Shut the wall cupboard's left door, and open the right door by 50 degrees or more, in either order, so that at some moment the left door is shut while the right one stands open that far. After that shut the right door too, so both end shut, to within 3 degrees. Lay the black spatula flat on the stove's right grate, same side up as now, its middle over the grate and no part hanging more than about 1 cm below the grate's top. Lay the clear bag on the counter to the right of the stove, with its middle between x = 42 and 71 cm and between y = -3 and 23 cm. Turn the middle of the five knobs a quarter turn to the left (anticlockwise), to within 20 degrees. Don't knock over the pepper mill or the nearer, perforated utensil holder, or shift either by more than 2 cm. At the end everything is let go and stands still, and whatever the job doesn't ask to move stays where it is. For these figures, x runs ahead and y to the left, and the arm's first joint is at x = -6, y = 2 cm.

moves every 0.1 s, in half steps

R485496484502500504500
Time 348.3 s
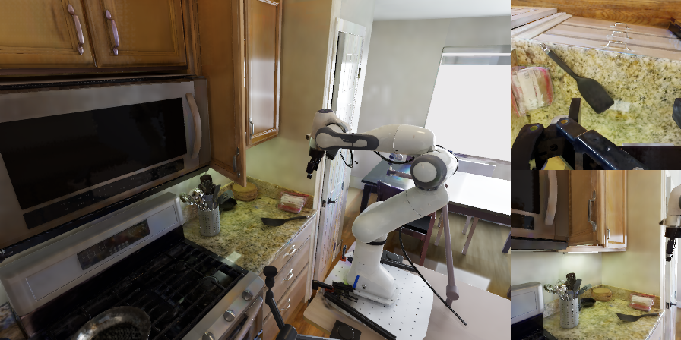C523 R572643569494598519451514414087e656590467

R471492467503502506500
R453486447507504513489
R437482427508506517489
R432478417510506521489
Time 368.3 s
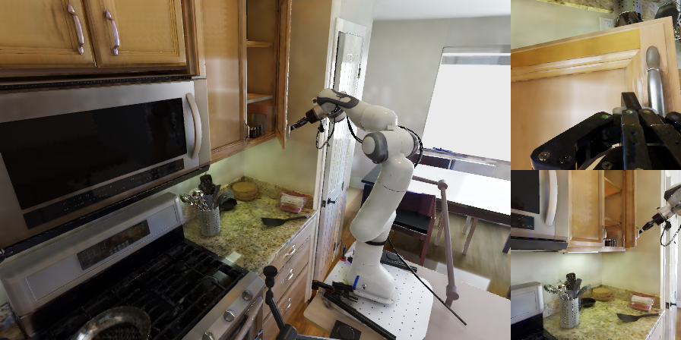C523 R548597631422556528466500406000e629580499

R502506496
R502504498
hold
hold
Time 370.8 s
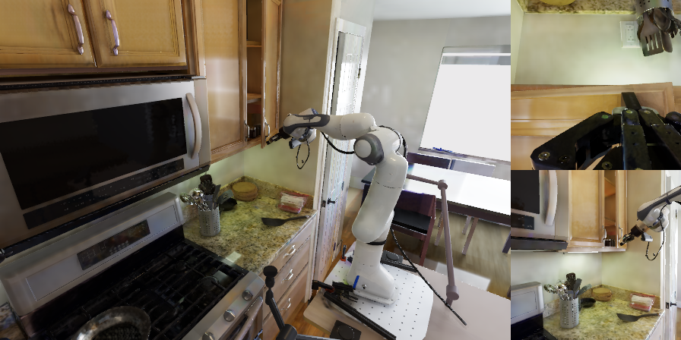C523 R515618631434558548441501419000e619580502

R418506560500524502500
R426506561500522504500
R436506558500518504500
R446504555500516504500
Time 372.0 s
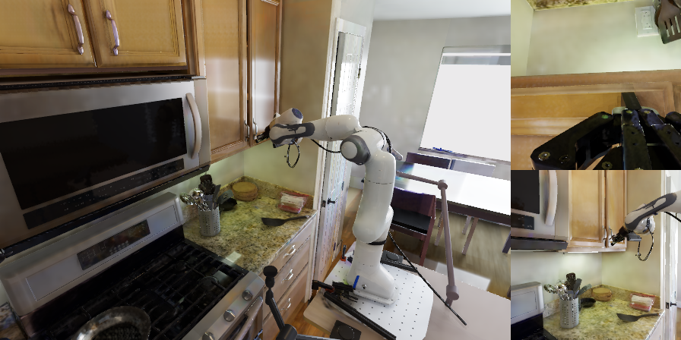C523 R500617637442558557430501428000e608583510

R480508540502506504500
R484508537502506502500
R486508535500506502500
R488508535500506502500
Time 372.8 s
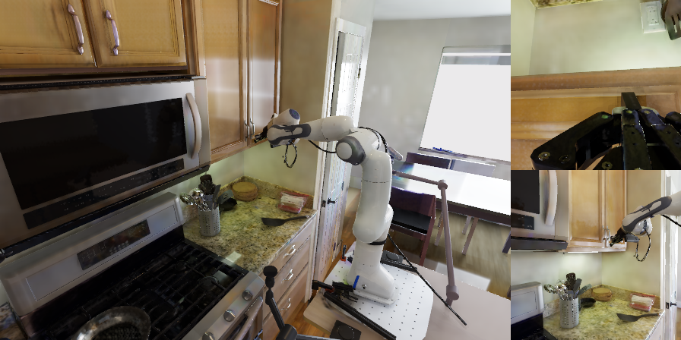C523 R498619641443558558428500430000e605585513

R497502506
R500500500
hold
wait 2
R517502488500500500514
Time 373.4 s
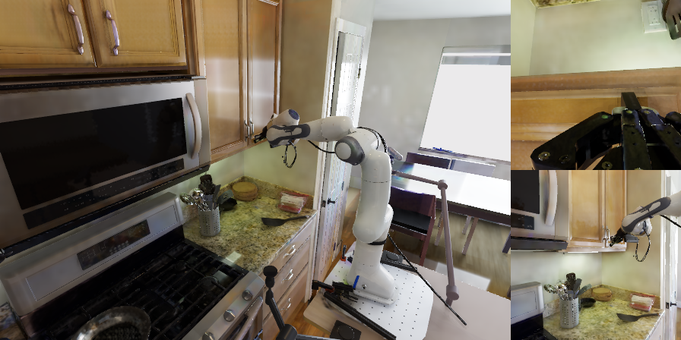C523 R497619642443558559428500430000e604585513

R534504477
R558512462500498498512
R574522441498494496500
R582524428496492496500
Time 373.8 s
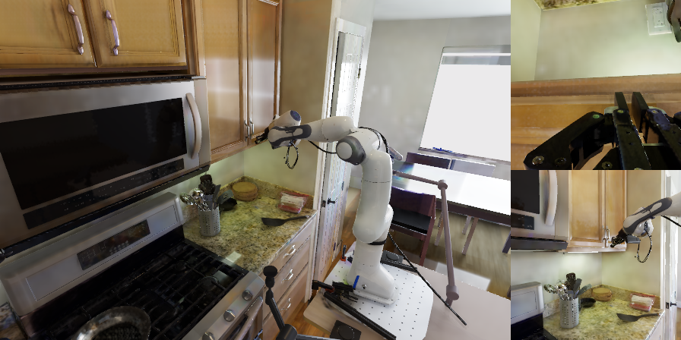C523 R501621642444558560427501431012e606584512

R590540429495484489505
R591556433495476487506
R589570439494472483505
R582584442490468481505
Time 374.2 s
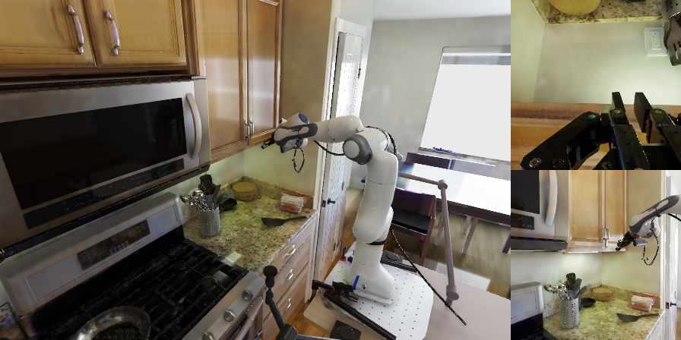C523 R512628639444562555433505426018e611582509

R574586443490466479500
R568586445490464481500
R564584444490464481505
R562582444490464483500
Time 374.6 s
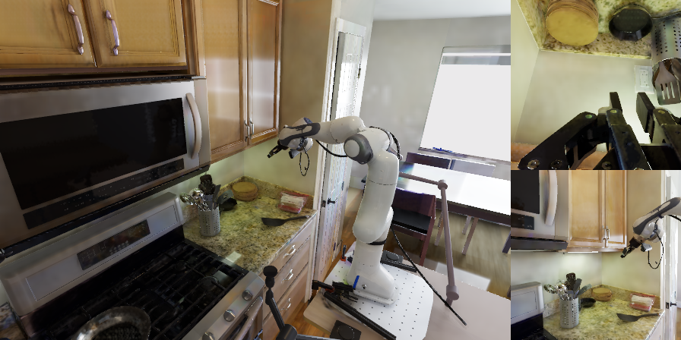C523 R521642638446571545445510417024e613582509

R560580446490464483500
R558580448490464483500
R557582452490464483500
R555582455489464485500
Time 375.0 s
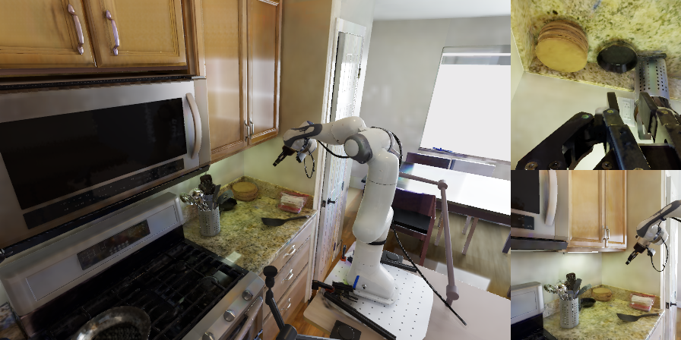C523 R529654635449579534459512410027e614582510

R554586461489464485508
R552588463489464485508
R550588465489464485508
R548588465489464485505
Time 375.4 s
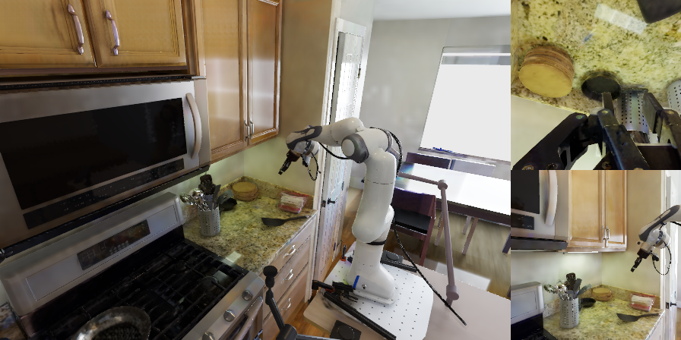C523 R537667634454585524474513404035e612583513

R548586465489464485505
R548584467489464485505
R550584467490464483505
R551582469490464483500
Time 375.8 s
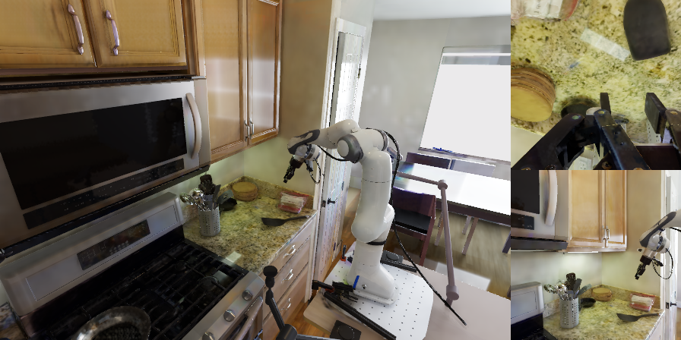C523 R545681632460590514489511401041e609585517

R551582471490464483500
R549582473490464483500
R549582473490464483500
R547582475490464483500
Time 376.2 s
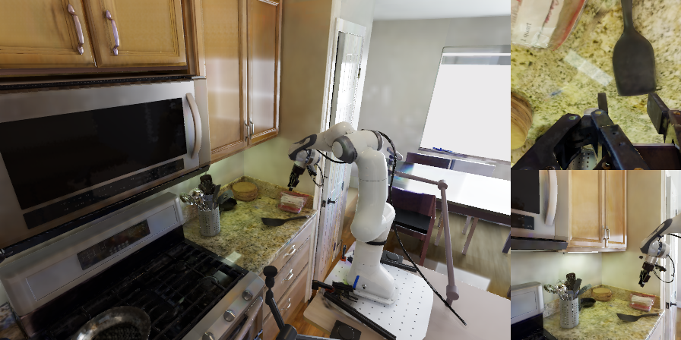C523 R552694631469595506504508400044e606587522

R533556475491472489500
R530558477491476491507
R529562475491476491507
R535574473489474491507
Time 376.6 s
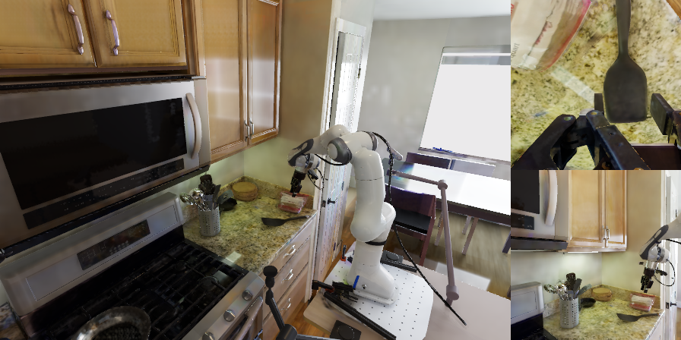C523 R557705631475597502514505401050e603590526

R527556475490478495500
R521562476490480497500
R516568478492482497500
R512578477494482497500
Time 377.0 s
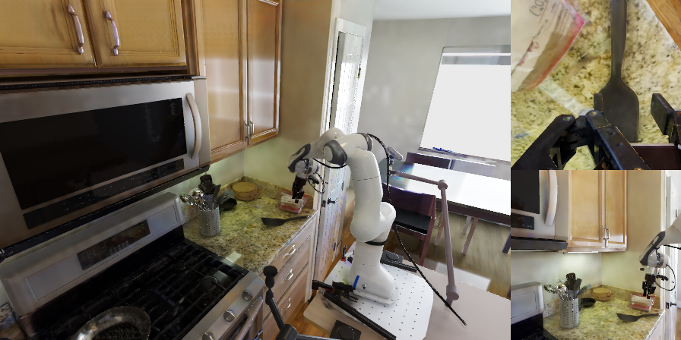C523 R561715630481598497521502402051e599593530

R506562481496486502500
R502560482496490504500
R496554483497492506500
R494548483497494508500
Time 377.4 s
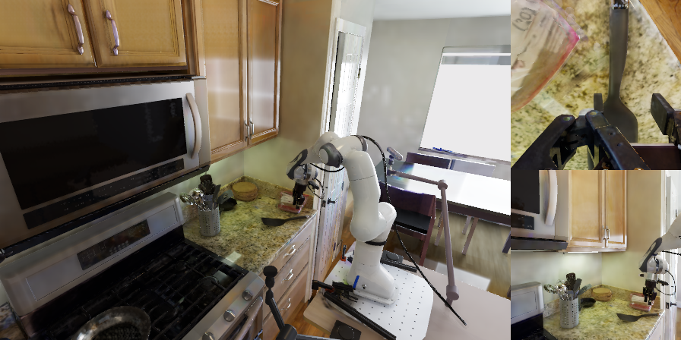C523 R563726629484599496524500403051e596597535

R490542483497494510500
R490536483497496512500
R490524483497496512500
R492518483497496512500
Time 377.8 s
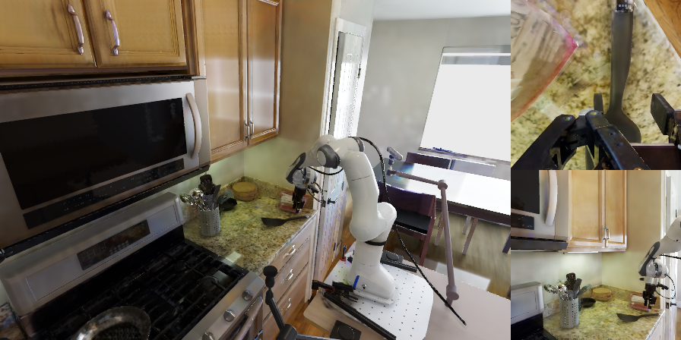C523 R563732629485599496525500403051e595600537

R490514483497496510500
R490512483497496510500
R488514483497496512500
R490516483497496512500
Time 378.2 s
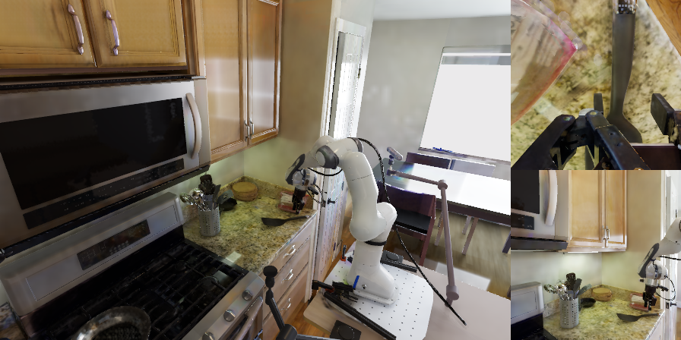C523 R563735629484599496525500403051e594601538

R490512483497496512500
R492506483497496510500
R490500483497498510500
R490496483497498510500
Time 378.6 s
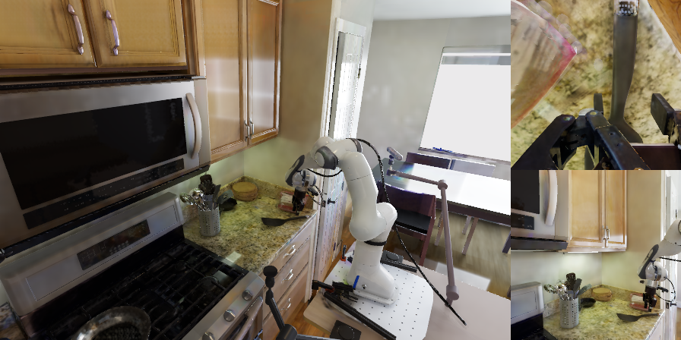C523 R563737629485599496525500403051e594602539

R490496483497498510500
R490496481497498510500
R494496483497496510500
R498494484499496506500
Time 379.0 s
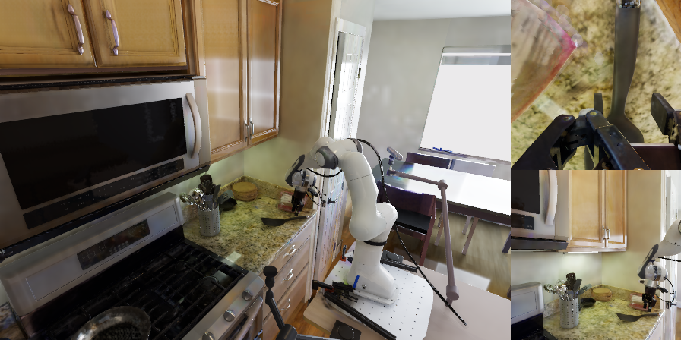C523 R561737629481598495526500403051e594602540

R502494484
R501494486
R499492488
R499490490
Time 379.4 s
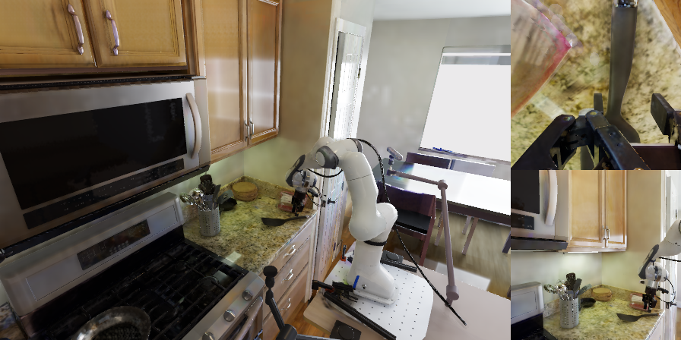C523 R562737628481598494527500404051e594602540

R501488494
R502490496
R502496500
hold
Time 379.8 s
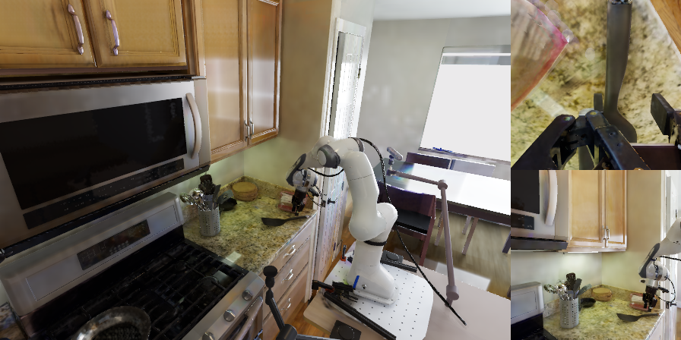C523 R562735627480598495526500404051e595600539

R502504502
R500504502
R500504502
R500504502
R500504502
R500504502
R500504502
R500504502
R497522508498502500500
R495540512
R493560513498504500500
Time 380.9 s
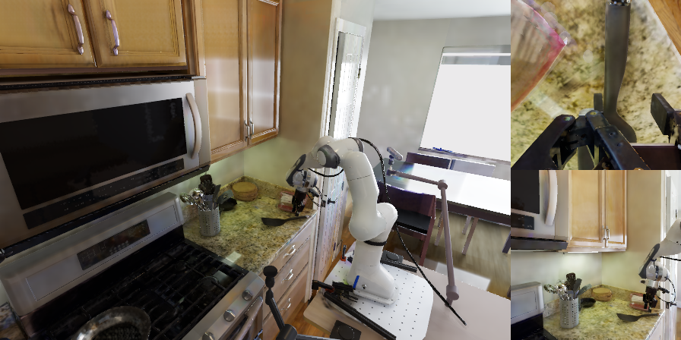C523 R562737626480598495526500403051e595601539

R490574517
R492574521
R492568523
R494546523500502502460
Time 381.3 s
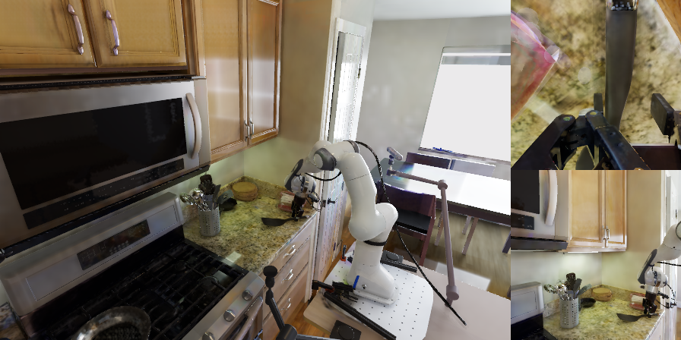C523 R561747626481598494525499403051e592606543

R492526521500502502460
R492512519500502502460
R492506515498502504465
R495508512498502502477
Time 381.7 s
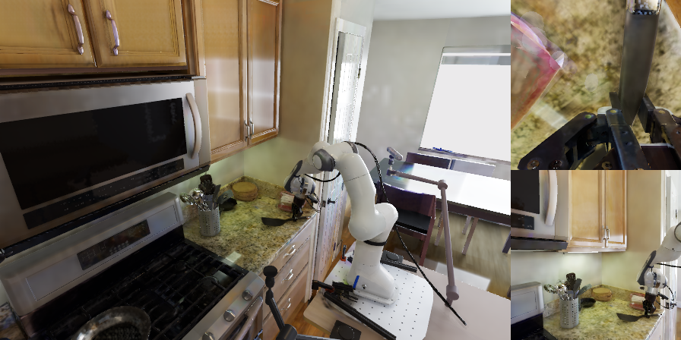C523 R561748628481598495525500403023e592607544

R495508512498502502477
R495508510498502502477
R495508508
R496508504
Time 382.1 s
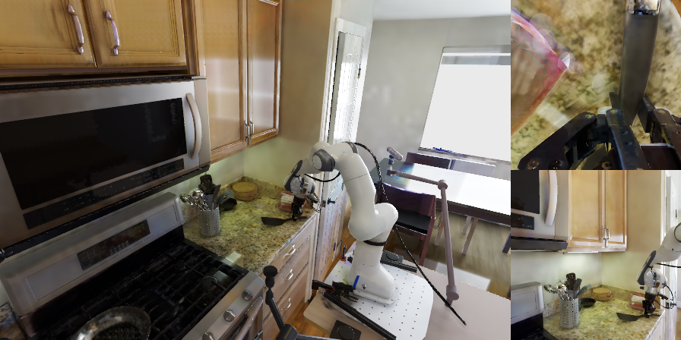C523 R561748629480598496524500403023e592608545

R498508502
R498508500
R500488498
R503468494
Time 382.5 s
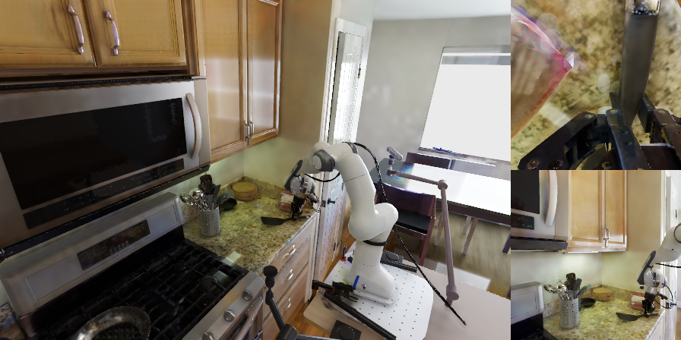C523 R560748629480598495524500403022e592608545

R502436482
R501406470
R500396462
R501394452
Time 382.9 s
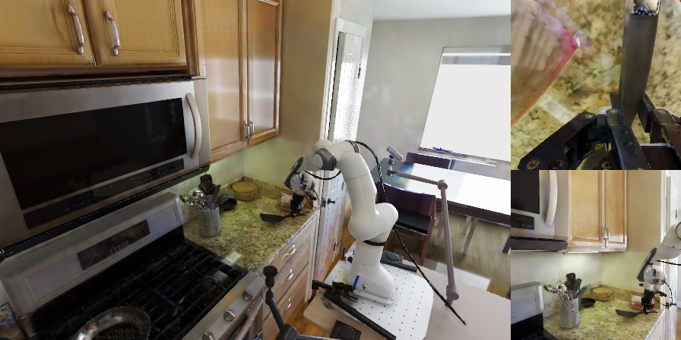C523 R558741630478597495524500403022e593605543

R507420450
R515444453
R520464460
R522474466499500494490
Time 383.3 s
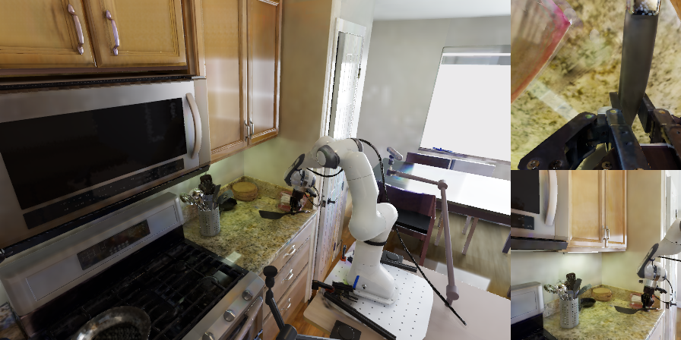C523 R557736627478597495524500403022e595601539

R521476472499500494490
R519474474
R512472477
R506474482
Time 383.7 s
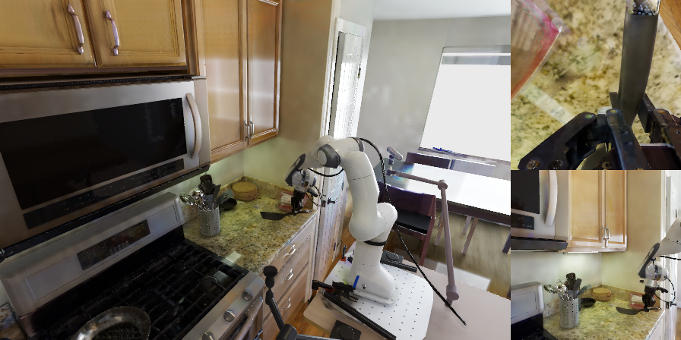C523 R559735625480598494524499403022e595600537

R501480488
R501490494
hold
R502506504
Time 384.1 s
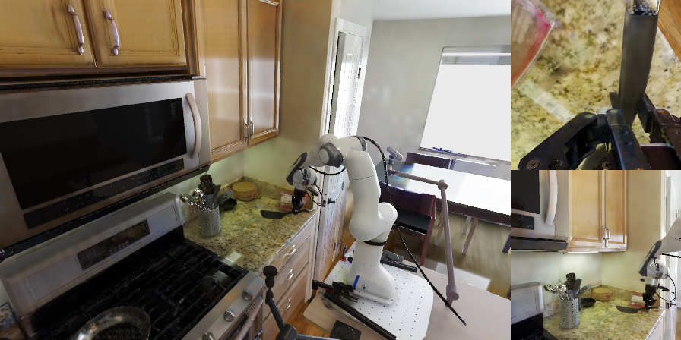C523 R560732623480598494524499403022e597597535

R499506506
R499506508
R499506508
R499506508
R499506508
R499506508
R499506508
R485506492502506500490
R472504477502512500490
R452504457502520500490
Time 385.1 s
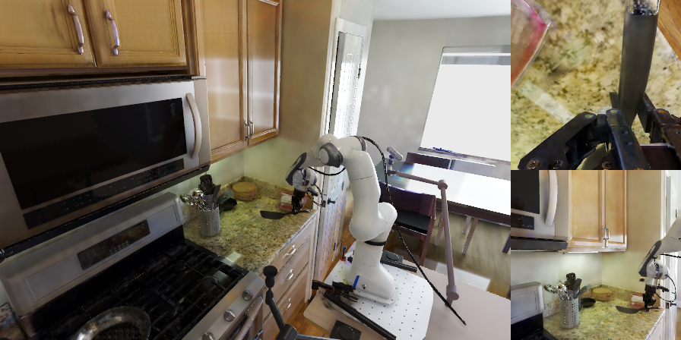C523 R558732622480598494521498402022e596597534

R438502435502526500490
R433498425504528500490
R434492417504530502490
R437484411504532504490
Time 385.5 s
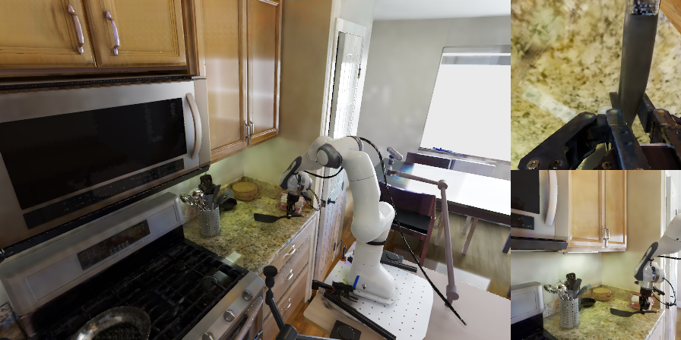C523 R548735613482598497508498400022e592597531

R439478409503532506490
R459476430503524506490
R461476430503524506490
R459478428503528506490
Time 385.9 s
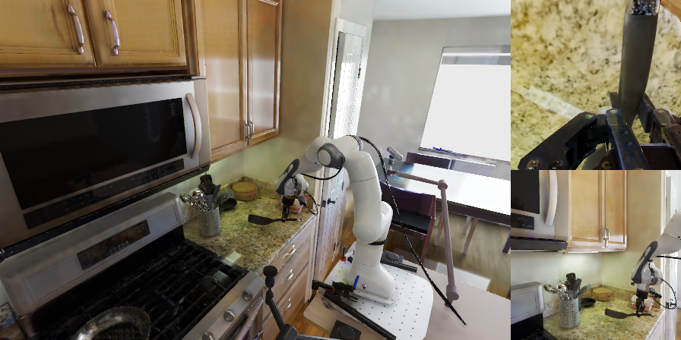C523 R540735604482598500496499400022e591595525

R450478421503530506490
R460480434503524506490
R457480429503524506490
R457480427501526506490
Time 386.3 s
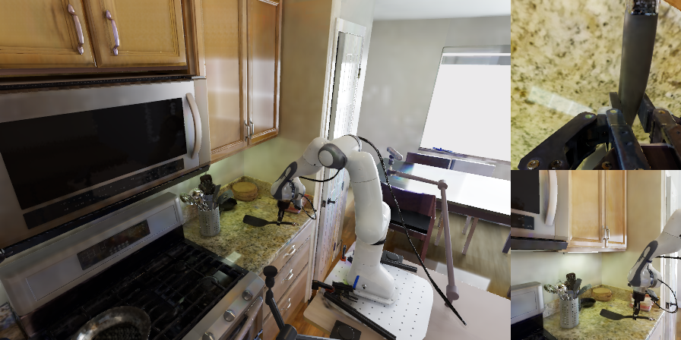C523 R532734595482598502483499401022e589593521

R452480421501530506490
R464480436504522504490
R462480434504522504490
R463480432504524504490
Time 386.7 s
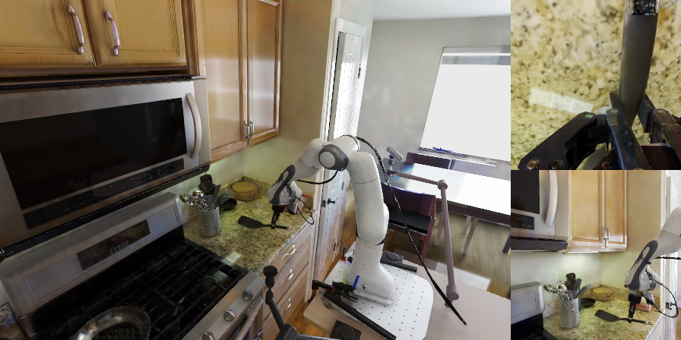C523 R524734586482598505471499404022e587593516

R457478425504528504490
R472478441504520502490
R470478437504518502490
R468478436504520504490
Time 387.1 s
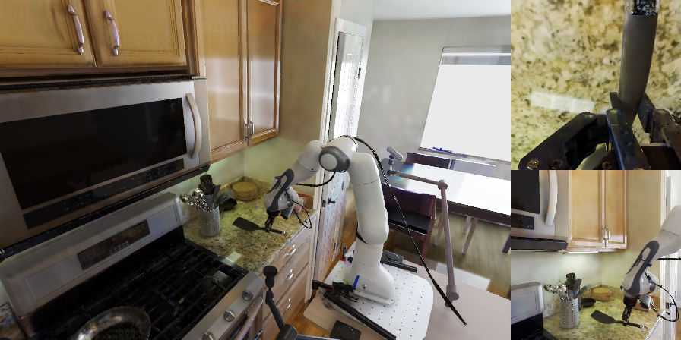C523 R516734577483598507460500408022e585592512

R461480430504522504490
R472480443504516504490
R470482439502512504490
R468482436502510504490
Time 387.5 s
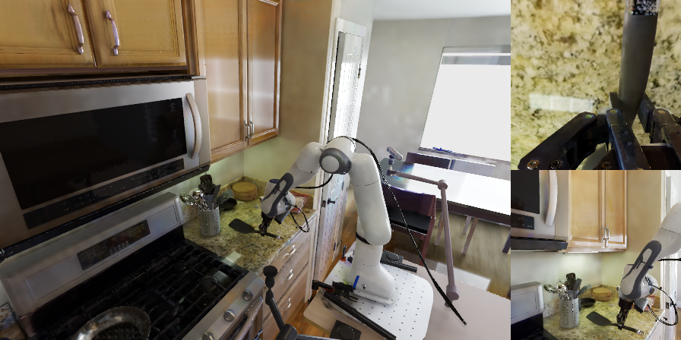C523 R509734568483598509453500412022e583592507

R461482430502510504490
R471482445504508504490
R466484440504504504490
R464484440
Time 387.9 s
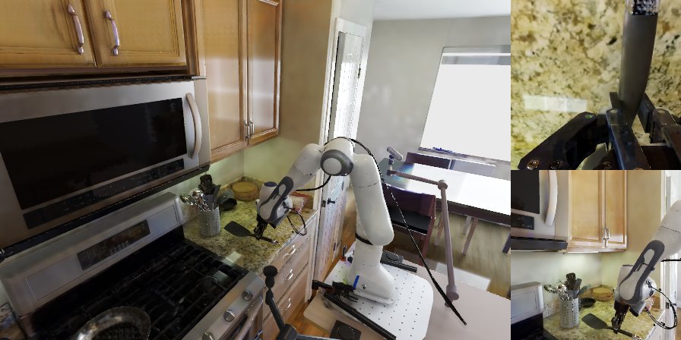C523 R503733558484598509450500413022e582592503

R457486431
R465486448
R459486448
R455488445
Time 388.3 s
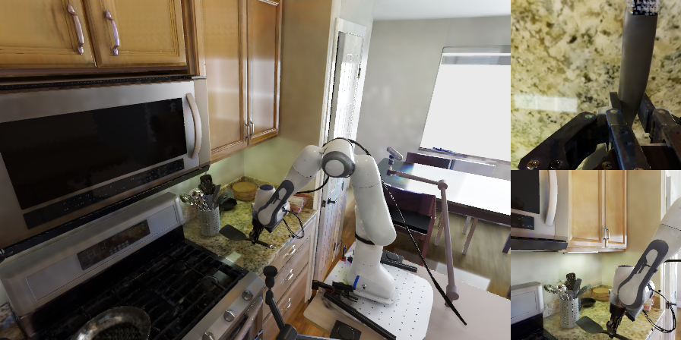C523 R497733548483598510450500413022e581592500

R448490438502498502490
R459494452
R455498449
R451502447
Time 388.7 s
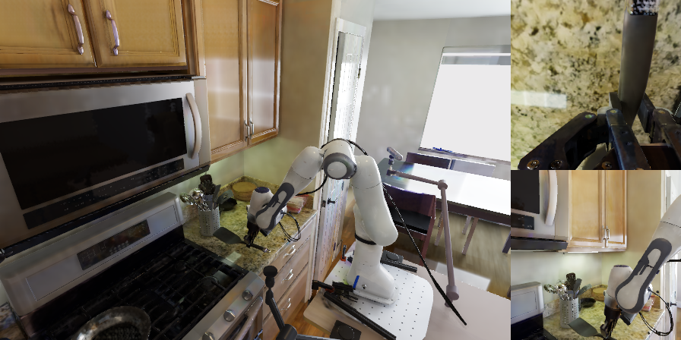C523 R491731539482598510452500413022e580593496

R444504440
R454504453
R451506451502498500490
R447506448
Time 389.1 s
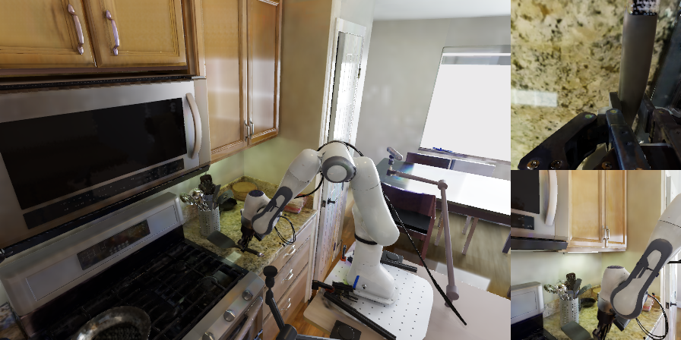C523 R484731531482598510452500412022e578594493

R440506440
R452504453
R447506450
R443506448
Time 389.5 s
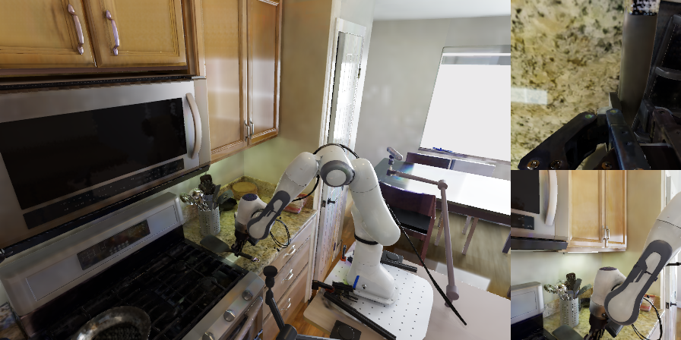C523 R476732522482598510453500412022e575597490

R436506441
R447506452
R443508448
R439510448
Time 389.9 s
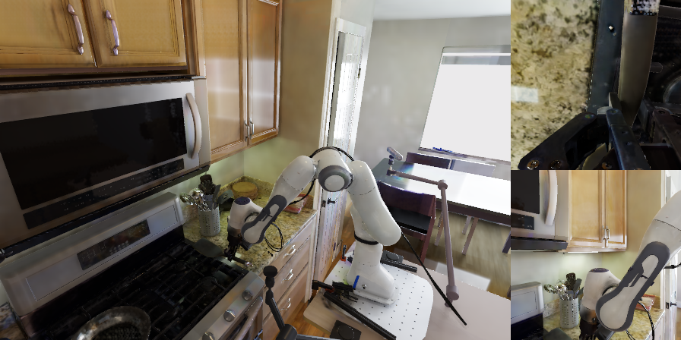C523 R469732514482598510453500412022e571600486

R432508441500498500490
R444508454
R441508452
R437510449
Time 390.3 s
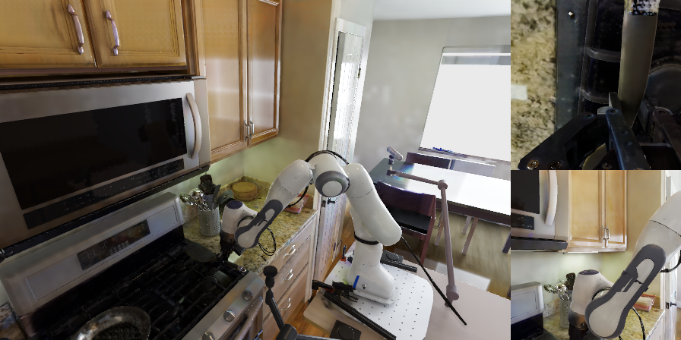C523 R460732507481598510454500411022e567604483

R428508440
R443508452
R437510451
R435512449
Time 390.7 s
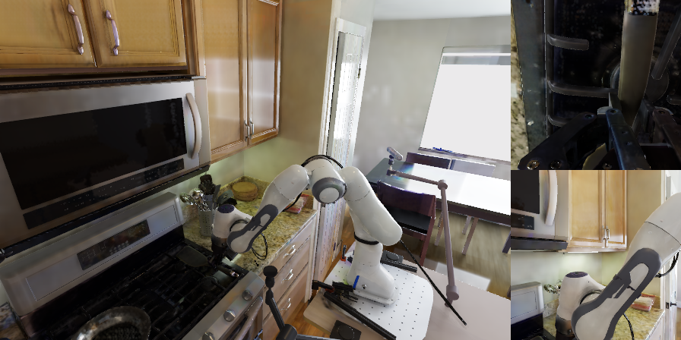C523 R452733499481598510454500411022e563608481

R425510442
R438510456
R435510451
R433512449
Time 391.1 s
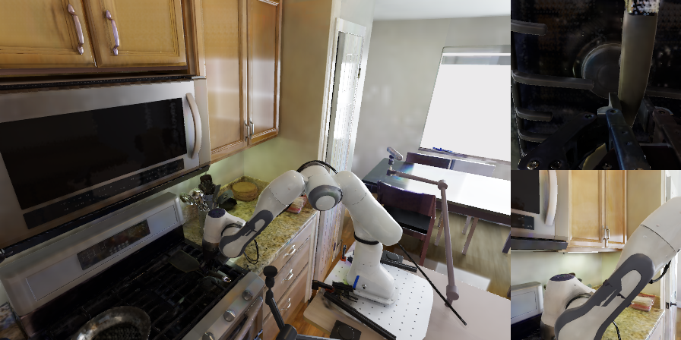C523 R444734492482598510454500411022e559614478

R423510442
R438510454
R440510456
R446510460
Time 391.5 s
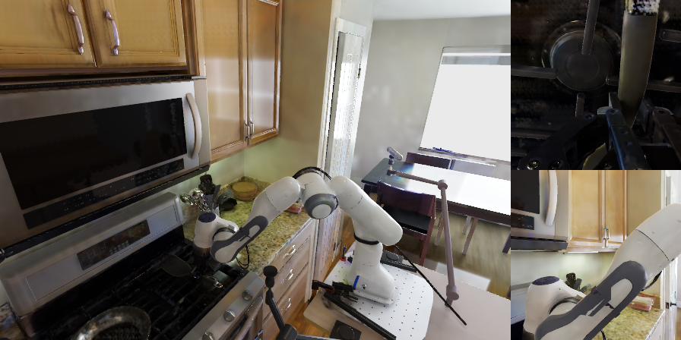C523 R436734485482598510454500411022e555621476

R448508461
R451508463
R457508468
R466508474
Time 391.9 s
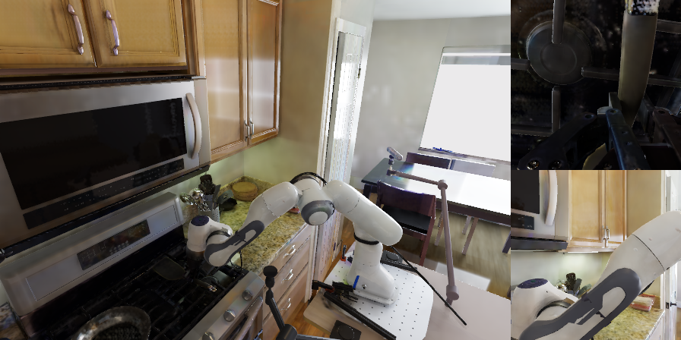C523 R430735480482598510454500411022e552627475

R472506479
R476504481
R476504481
R478504482
